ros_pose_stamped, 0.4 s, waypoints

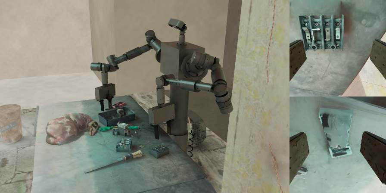R 454 -143 66, -1 0 -100, 87 48 -1, 61. L 270 440 107, -3 11 -99, -95 -31 0, 77. Camera 849 1741 846, -32 -88 -34, -94 34 0
right_pose: {position: {x: 0.4544, y: -0.1433, z: 0.0663}, orientation: {x: -0.508, y: -0.862, z: 0.002, w: 0.002}}
right_gripper: {position: 0.0607}
left_pose: {position: {x: 0.2699, y: 0.4401, z: 0.1070}, orientation: {x: -0.809, y: 0.585, z: 0.047, w: 0.036}}
left_gripper: {position: 0.0775}

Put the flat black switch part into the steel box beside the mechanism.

right_pose: {position: {x: 0.4612, y: -0.1480, z: 0.0643}, orientation: {x: -0.483, y: -0.876, z: 0.000, w: 0.003}}
right_gripper: {position: 0.0604}
left_pose: {position: {x: 0.2691, y: 0.4401, z: 0.1066}, orientation: {x: -0.809, y: 0.585, z: 0.047, w: 0.037}}
left_gripper: {position: 0.0776}
